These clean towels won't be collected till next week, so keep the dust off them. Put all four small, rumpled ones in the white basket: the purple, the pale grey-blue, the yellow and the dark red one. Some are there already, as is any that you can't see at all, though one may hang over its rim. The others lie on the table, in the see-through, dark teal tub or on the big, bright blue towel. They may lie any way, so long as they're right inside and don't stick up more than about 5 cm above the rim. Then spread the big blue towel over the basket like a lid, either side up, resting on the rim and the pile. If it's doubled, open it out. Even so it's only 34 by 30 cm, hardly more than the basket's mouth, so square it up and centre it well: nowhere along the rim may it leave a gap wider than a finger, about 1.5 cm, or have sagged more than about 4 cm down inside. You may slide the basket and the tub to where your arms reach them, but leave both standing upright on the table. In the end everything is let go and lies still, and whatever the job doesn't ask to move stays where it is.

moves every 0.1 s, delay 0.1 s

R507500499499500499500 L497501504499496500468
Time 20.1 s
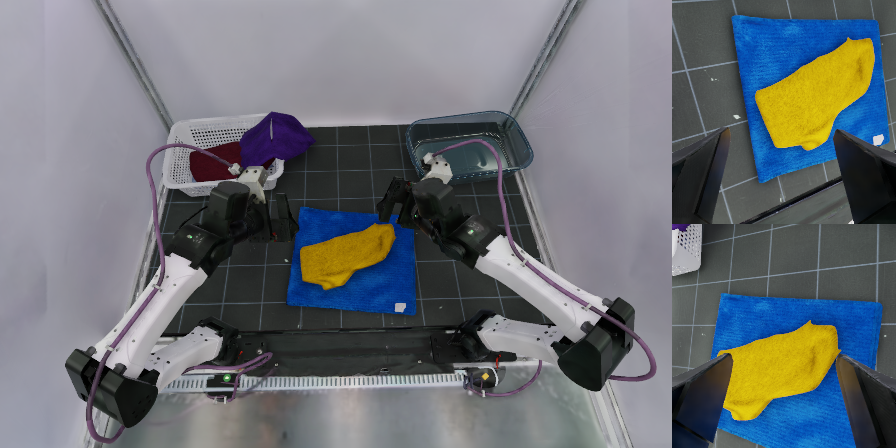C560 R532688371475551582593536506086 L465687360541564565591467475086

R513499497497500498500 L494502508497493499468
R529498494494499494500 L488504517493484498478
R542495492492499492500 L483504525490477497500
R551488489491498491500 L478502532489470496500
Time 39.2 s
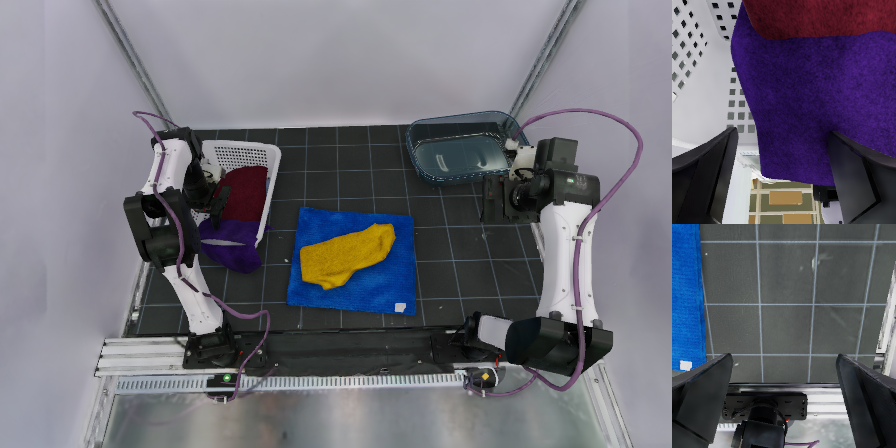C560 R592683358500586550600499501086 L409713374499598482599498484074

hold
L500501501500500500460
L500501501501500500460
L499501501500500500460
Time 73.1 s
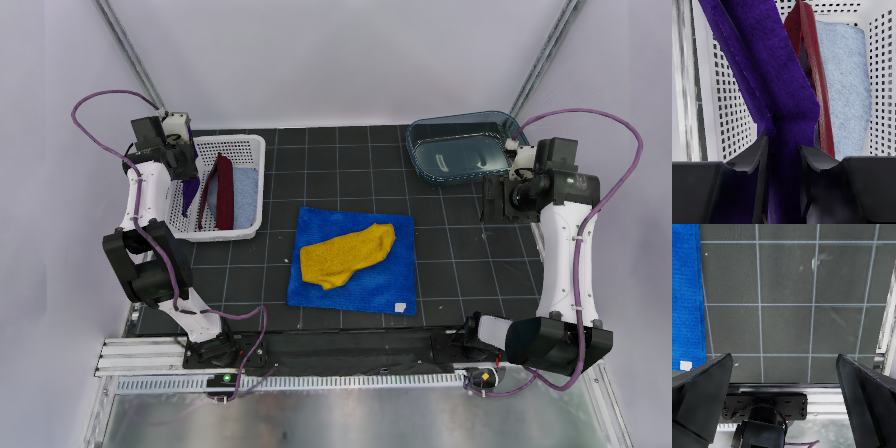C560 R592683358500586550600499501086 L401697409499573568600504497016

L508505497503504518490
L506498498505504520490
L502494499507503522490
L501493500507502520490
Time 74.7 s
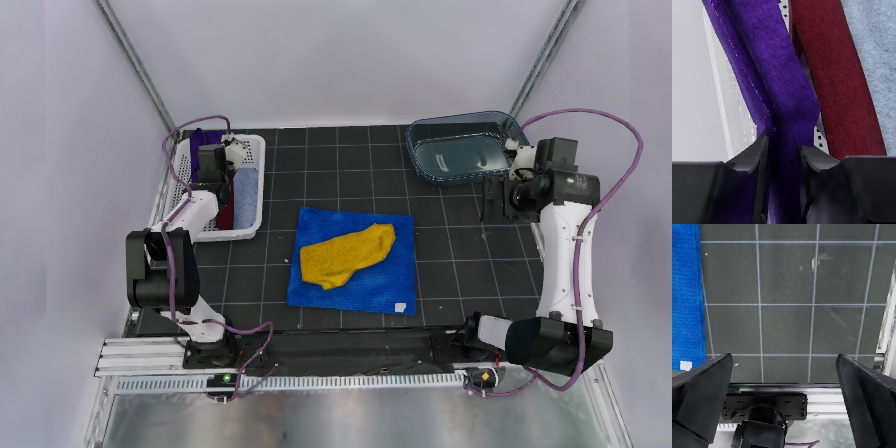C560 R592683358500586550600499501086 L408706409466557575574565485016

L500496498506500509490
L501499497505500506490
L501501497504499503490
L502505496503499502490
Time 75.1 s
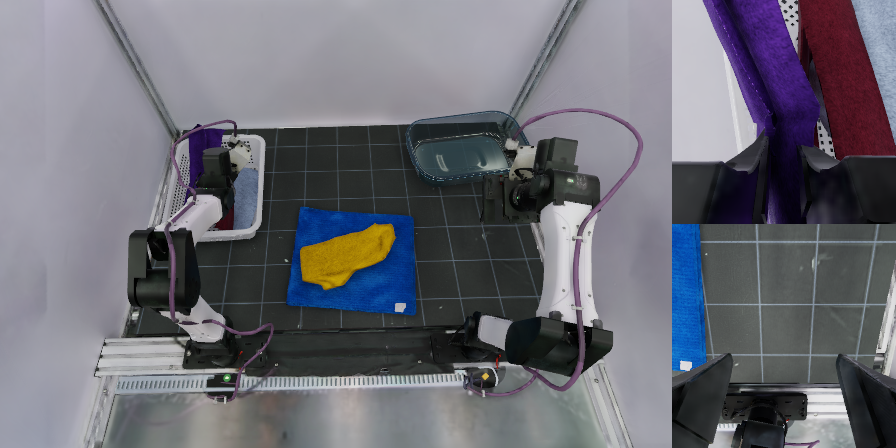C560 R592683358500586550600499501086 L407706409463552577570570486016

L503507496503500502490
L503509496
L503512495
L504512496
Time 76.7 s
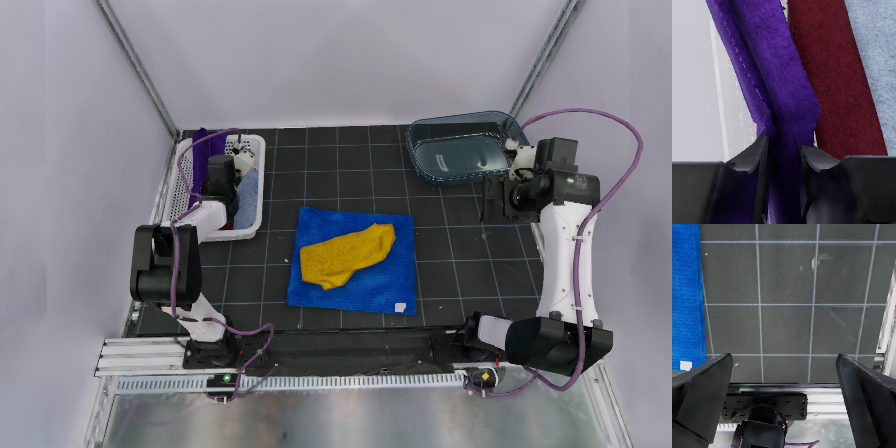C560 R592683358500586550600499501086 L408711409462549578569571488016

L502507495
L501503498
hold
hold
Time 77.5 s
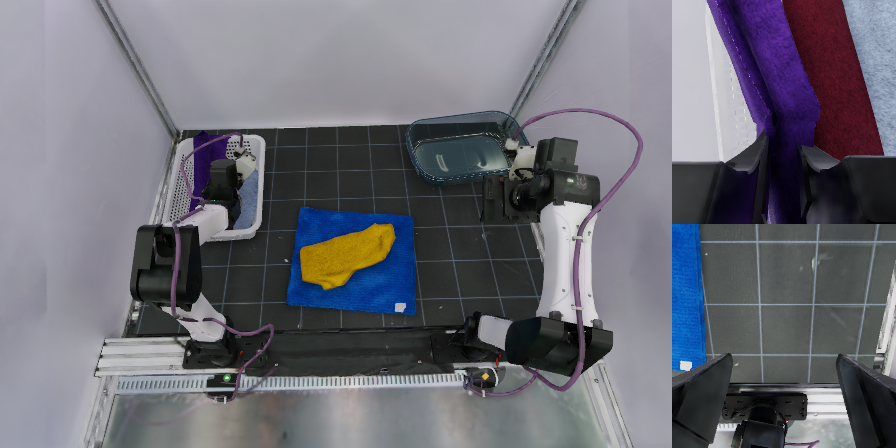C560 R592683358500586550600499501086 L409712408462549578569572489018

L500501499499500500521
L501502499
L501502499
L501502499
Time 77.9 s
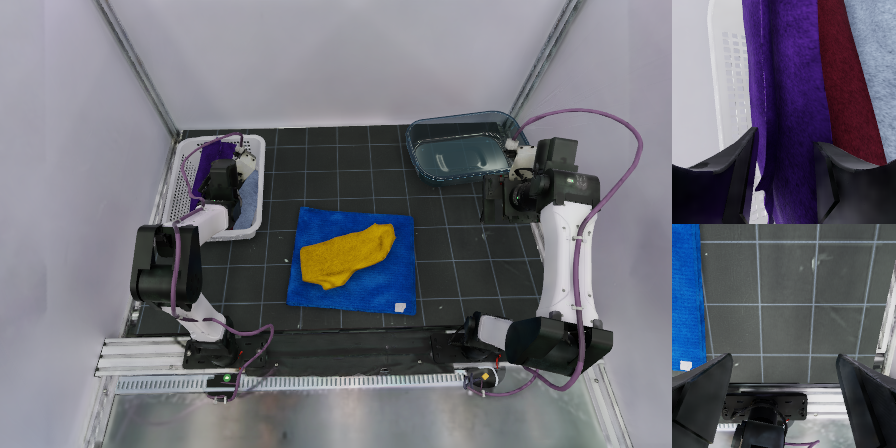C560 R592683358500586550600499501086 L409712408461548579569572489039

L500502499
L503499498
L506495497
L512487495
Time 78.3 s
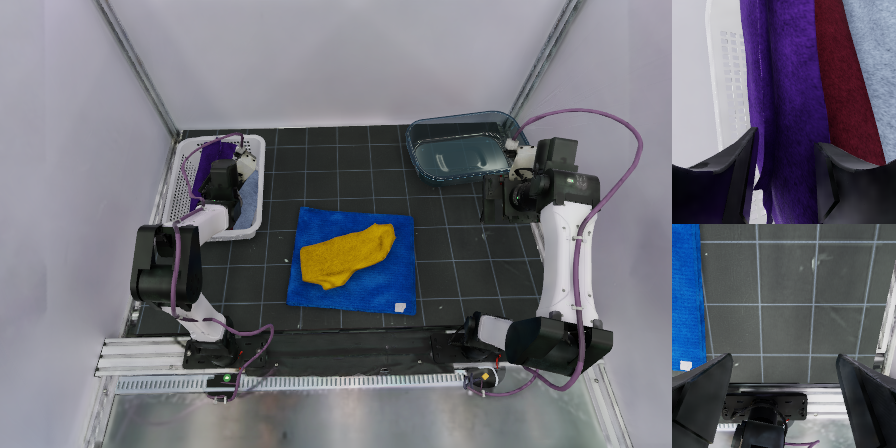C560 R592683358500586550600499501086 L409713408462549578568572488039

L518479493
L522468490500498496500
L523457489500496492500
L523449488499494485500
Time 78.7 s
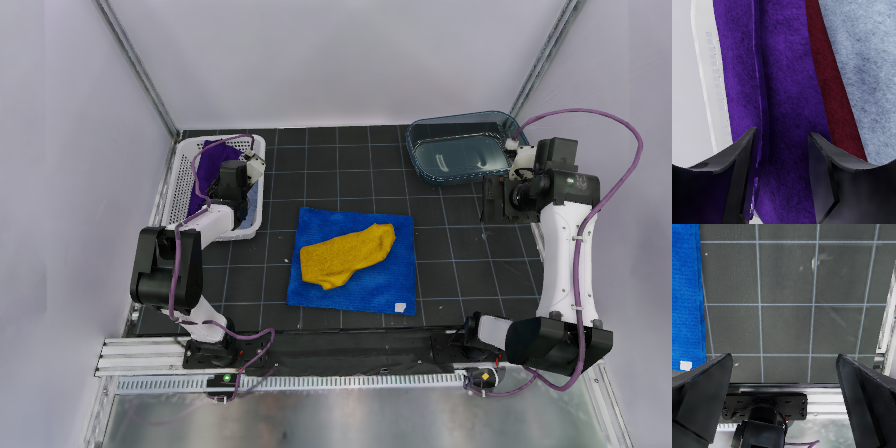C560 R592683358500586550600499501086 L415712405463553576567572482039

L523447484497492480500
L526455478492493477500
L531464472488495475500
L544480466483503477540
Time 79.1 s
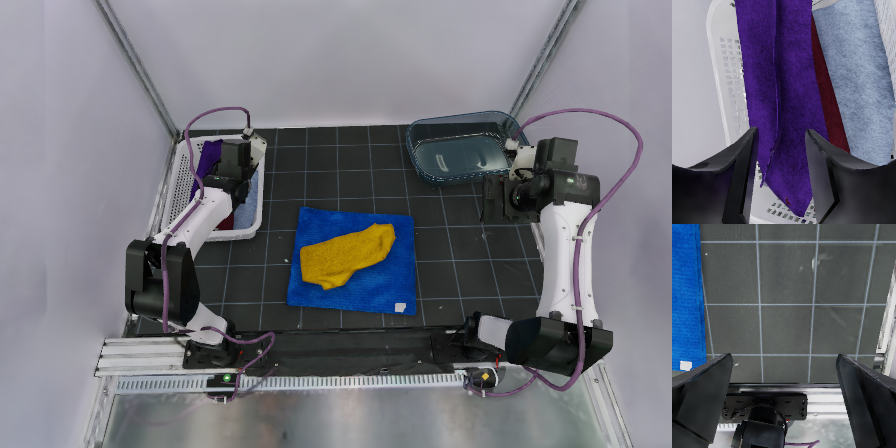C560 R592683358500586550600499501086 L423697404468560573578561484039

L555492462479509479540
L565501460477516481532
L570505460476520482506
L571508462475522483500
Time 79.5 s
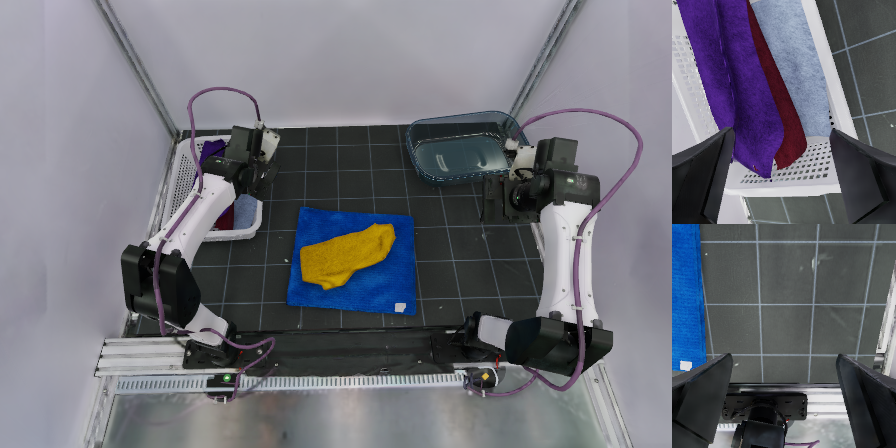C560 R592683358500586550600499501086 L439692395487576564584543466081

L571511463474523484500
L572510463474523485500
L572507462474524485500
L570508461477524486500
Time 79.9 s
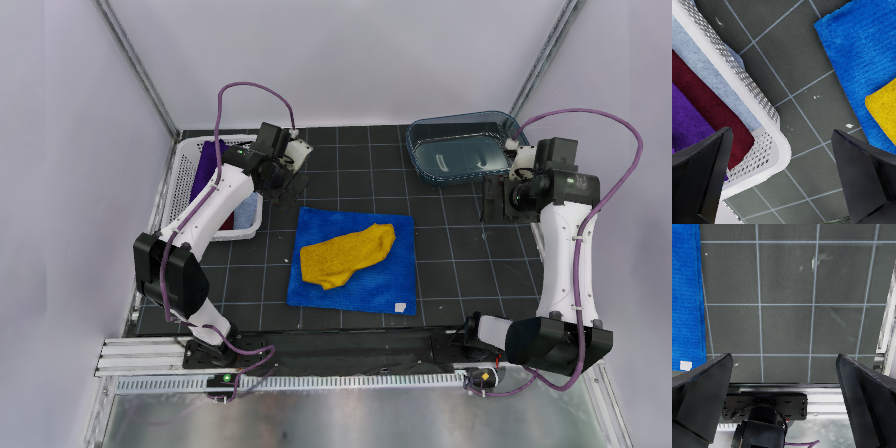C560 R592683358500586550600499501086 L463696385512590542574520436083

L567511460480524488500
L563517458485525492500
L561521459490526495500
L559523461494527497500
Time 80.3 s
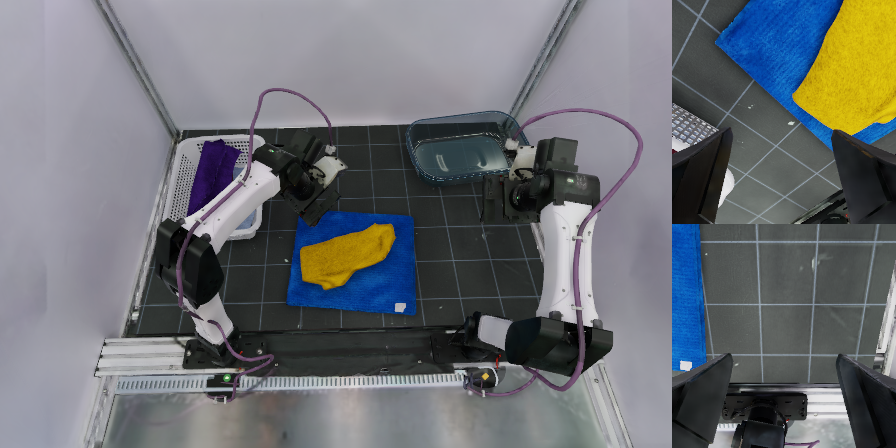C560 R592683358500586550600499501086 L482701373526594522557503418083

L556528462496528498500
L553534469497525499500
L551537475497523499500
L544538491498516498500
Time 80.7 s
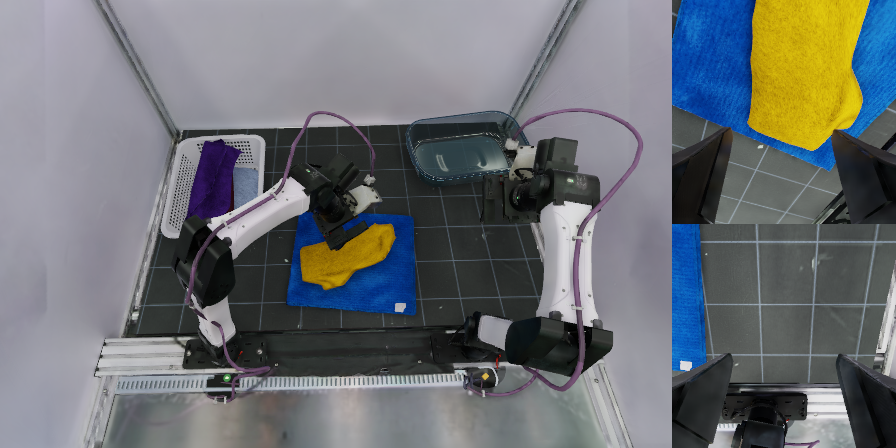C560 R592683358500586550600499501086 L498711361529595511534501406083

L538538503499511497500
L527531510499506496500
L521522512500503496500
L516509507500502495500
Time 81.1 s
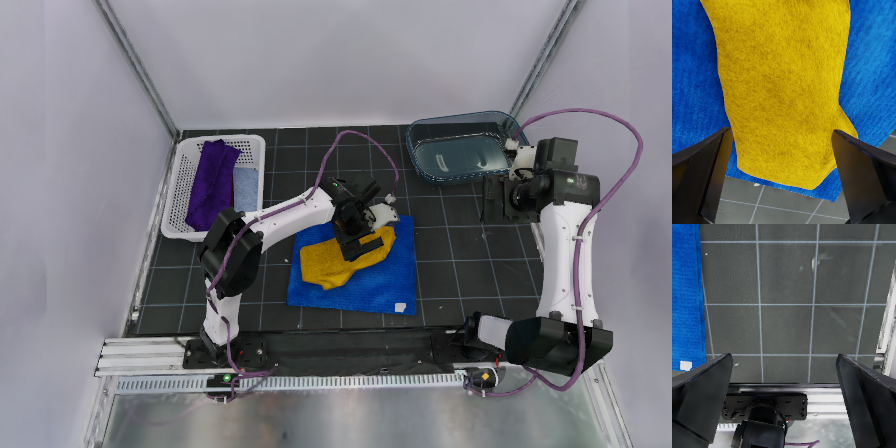C560 R592683358500586550600499501086 L505722362528596508527500404083

L513501504500502495500
L510496502500502495500
L508496501500502496500
L508497500499502496500
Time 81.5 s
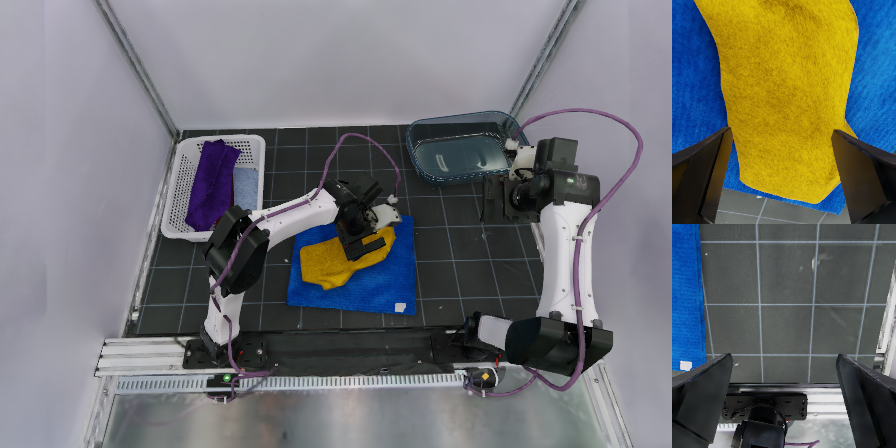C560 R592683358500586550600499501086 L507724363529595509526501404083

L507497500499502496500
L506497500499502497500
L505497500
L503497501
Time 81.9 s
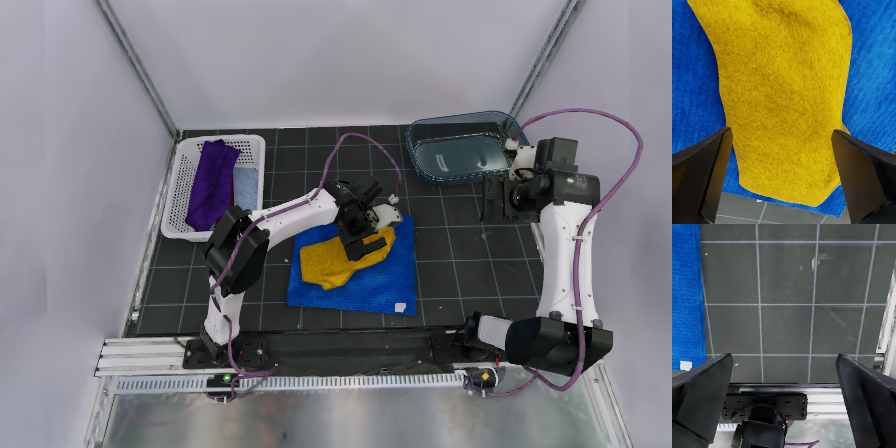C560 R592683358500586550600499501086 L508724363531595507525499403083

L503498502
L502498502
L501499502
hold
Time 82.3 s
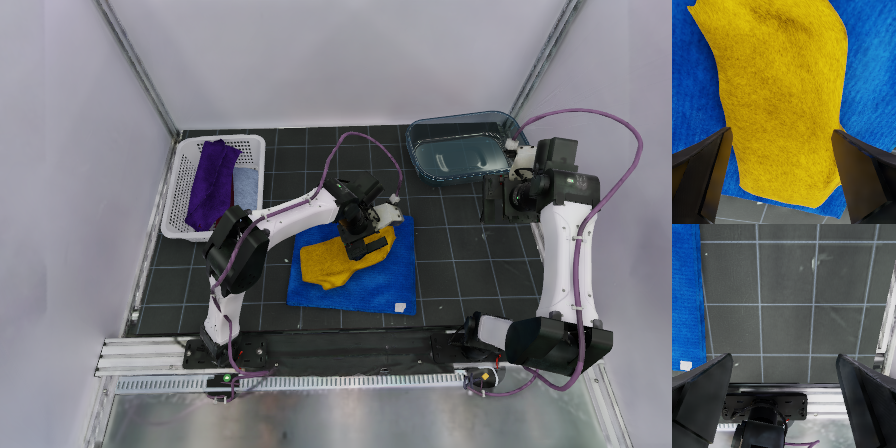C560 R592683358500586550600499501086 L509723363532594507524499403083

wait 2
L499503500
L500506501500498500500
L500507500
L500510500
L500512499500497501500
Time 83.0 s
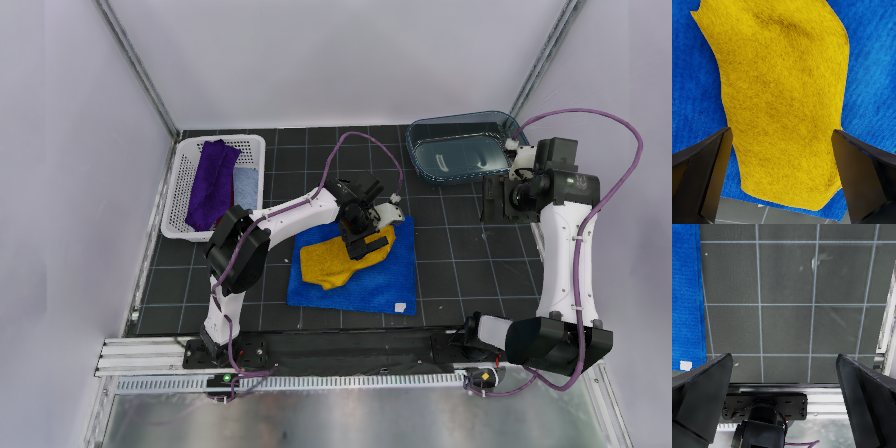C560 R592683358500586550600499501086 L510723364533594508524499403083

L498513498500497501500
L497516497499496502500
L496517496499496502500
L495518495498495502500
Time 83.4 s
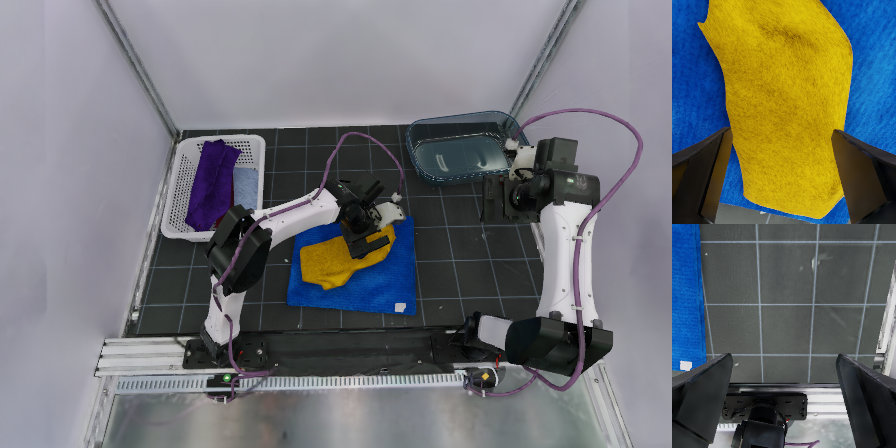C560 R592683358500586550600499501086 L511724365535593509525500403083

L495519495498495503500
L495519495498495503500
L495518495499496503500
L494519494499496503500
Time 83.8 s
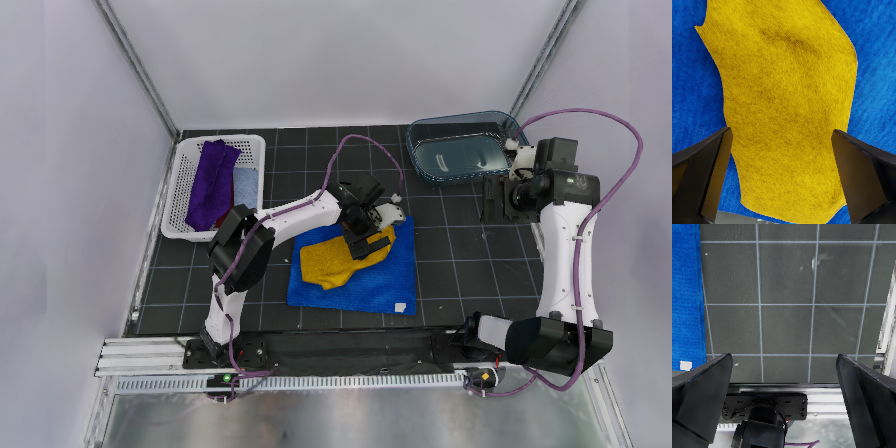C560 R592683358500586550600499501086 L512727365535593509526500403083

L493519494499497503500
L493518495499497503500
L493519495499497503500
L493520495499497503500
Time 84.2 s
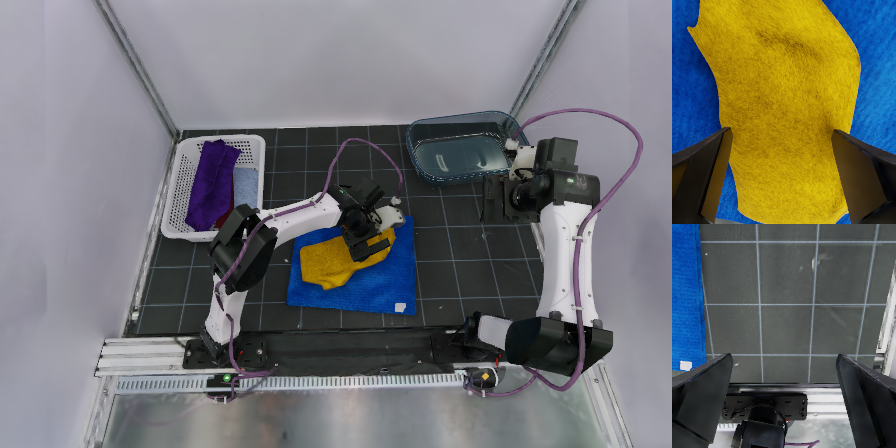C560 R592683358500586550600499501086 L512729365535593509526500403083

L493519495499497503500
L493519495499497503500
L493519495499497503500
L492519495499497503500
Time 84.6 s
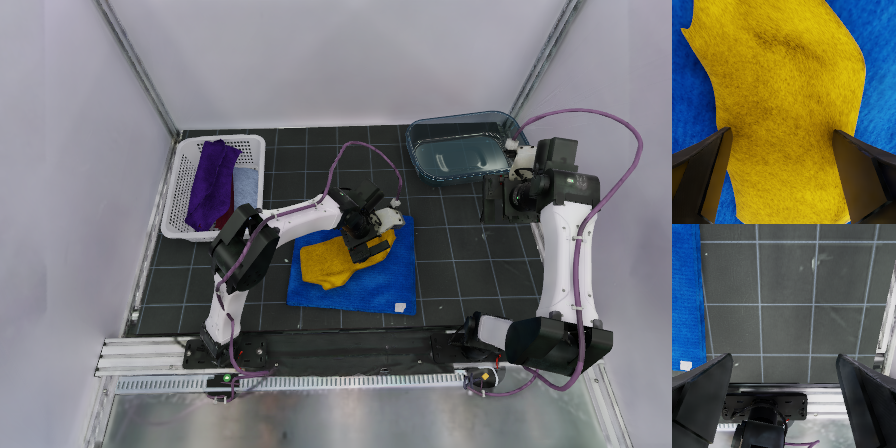C560 R592683358500586550600499501086 L512731365535593509526500403083

L492521495499497504500
L493524495499497504500
L492525495499497504500
L492527495499497504500
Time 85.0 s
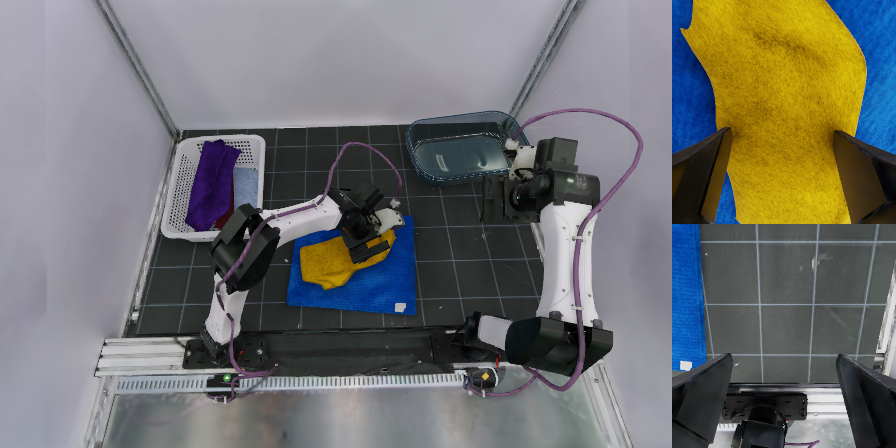C560 R592683358500586550600499501086 L512732365535593509526500403083

L500500500500500500500
hold
hold
hold
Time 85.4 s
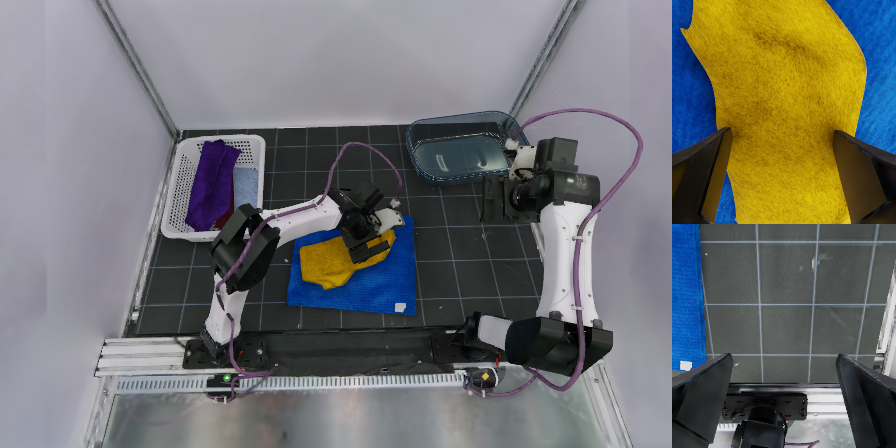C560 R592683358500586550600499501086 L512732365535593509526500403083

L500503500
L500506500
L500506499500500500460
L500506499500500500460
L499506499500500500460
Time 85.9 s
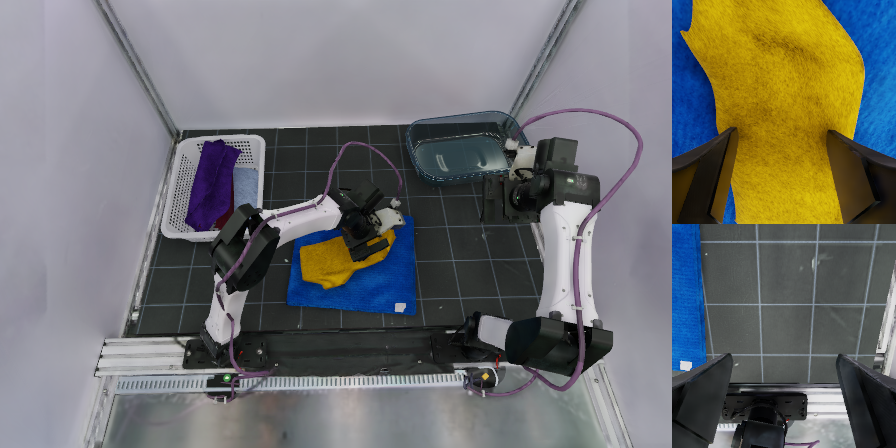C560 R592683358500586550600499501086 L513731364536593508525499403061

L495507505502498502460
L494508506502498502460
L494513504501498503469
L493515501500498504487
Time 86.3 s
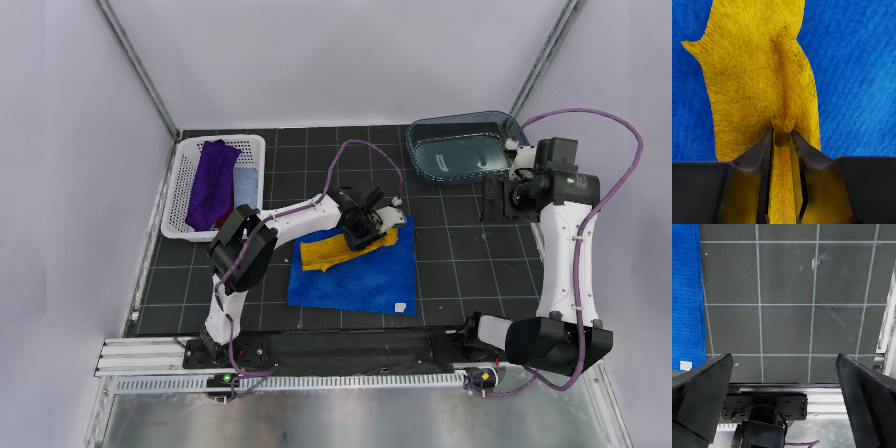C560 R592683358500586550600499501086 L514729364538592509525499403013

L493514501500498504487
L493513501500498503487
L493500501500498503490
L493487501500498503490
L493468501500498503490
L493449501500498503490
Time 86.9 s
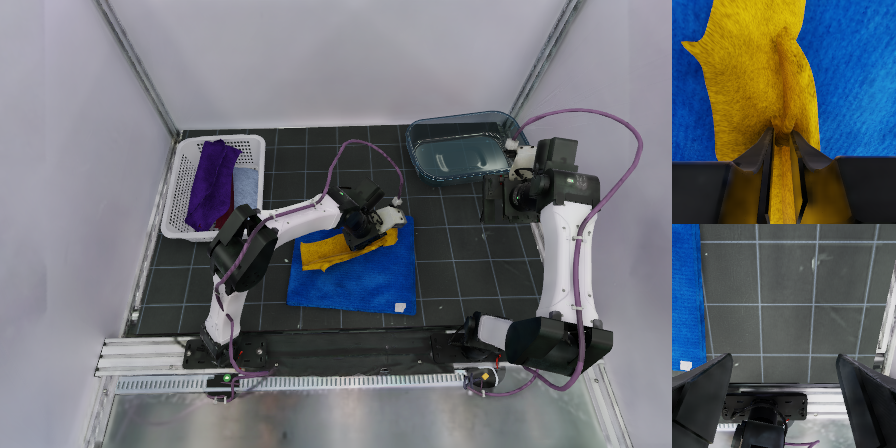C560 R592683358500586550600499501086 L513729364538592509525499403013

L488437496501499503490
L480433489500499503490
L470434480499499504490
L466428476499499503490
